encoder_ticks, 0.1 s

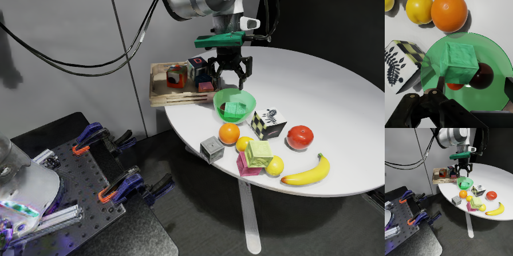R joints 17 35 -19 -107 -8 134 -9, 617 -61 132, -8 -29 -95, -29 92 -25, 77. Camera 155 -388 493, 47 53 -71, 75 -66 0
2241,2441,1830,835,1956,3577,1947,77

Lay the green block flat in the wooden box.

2252,2453,1814,860,1950,3541,1987,77
